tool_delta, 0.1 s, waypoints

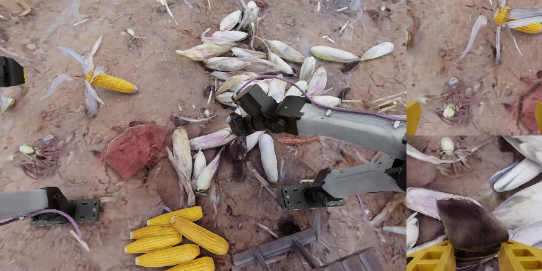R 146 633 330, -25 89 38, 90 6 44, 30. L -473 415 330, -4 88 48, 100 0 9, 93. Camera 991, 3 91 41, 100 -4 0

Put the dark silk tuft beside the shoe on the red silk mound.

R526423507509512497497 L500500500
